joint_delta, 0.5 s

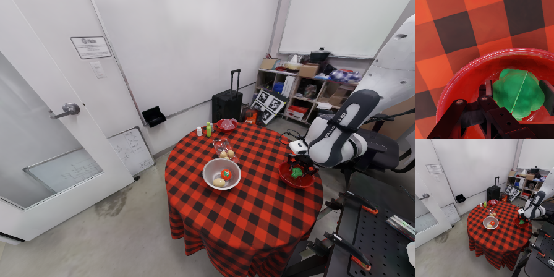R joints -26 38 -2 -143 -1 182 -114, 376 -189 32, 0 0 -100, -100 3 0, 55. Camera 364 440 643, 59 -51 -63, -68 -73 -5

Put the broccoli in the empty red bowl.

R494513502509494504492460
